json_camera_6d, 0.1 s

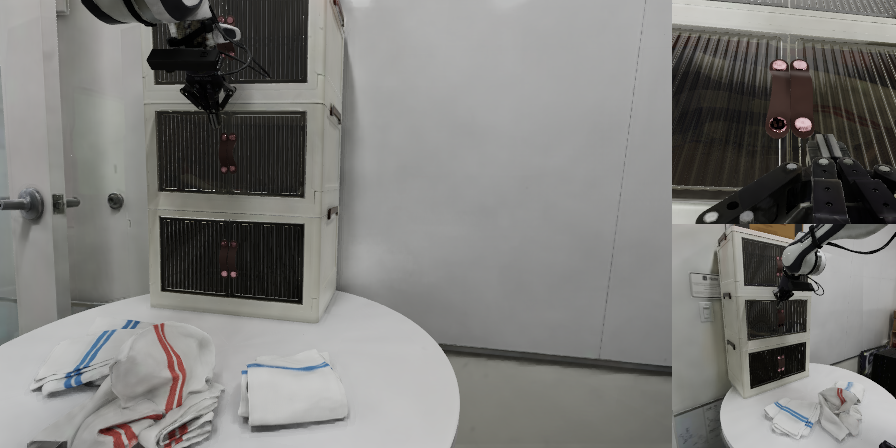R -285 -243 783, 2 75 66, -100 -4 8, 2. Camera 347, 3 -99 -12
{"arm": {"position": [-0.285, -0.243, 0.783], "rotation": [-0.085, 0.654, -0.751, -0.996, -0.042, 0.075], "gripper": 0.002}}

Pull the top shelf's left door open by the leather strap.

{"arm": {"position": [-0.289, -0.252, 0.762], "rotation": [-0.093, 0.653, -0.751, -0.995, -0.044, 0.085], "gripper": 0.002}}
